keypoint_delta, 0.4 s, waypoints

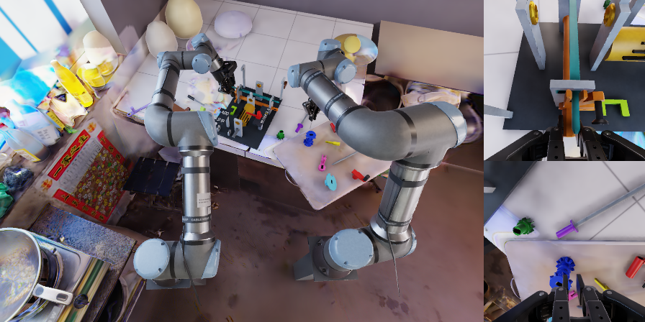R 295 939 709, -4 94 -33, 89 19 43, 15. L -64 1021 928, 44 88 -19, -42 1 -91, 18. Camera 1068, -2 89 47, 100 2 0

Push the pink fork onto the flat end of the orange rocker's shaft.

R548511422472475467488474439 L500500500508500517492500484
